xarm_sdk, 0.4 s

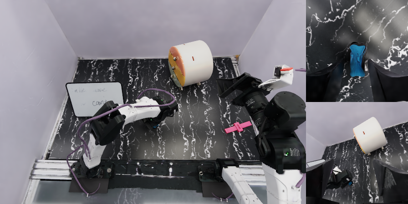R 236 -250 419, 98 16 -10, 9 -88 -46, 87. L 258 27 24, 35 35 -87, 70 -72 -1, 53. Camera -101 -6 865, 50 3 -87, 3 -100 -2
right.set_servo_cartesian([236.2, -250.1, 418.8, -101.9, -61.8, -70.5])
right.set_gripper_position(850)
left.set_servo_cartesian([257.7, 26.8, 24.4, -179.4, -29.7, 44.0])
left.set_gripper_position(512)

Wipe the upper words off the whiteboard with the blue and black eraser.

right.set_servo_cartesian([253.4, -235.6, 417.5, -103.6, -61.9, -65.3])
left.set_servo_cartesian([257.9, 26.6, 24.2, -179.7, -29.7, 44.6])
left.set_gripper_position(0)
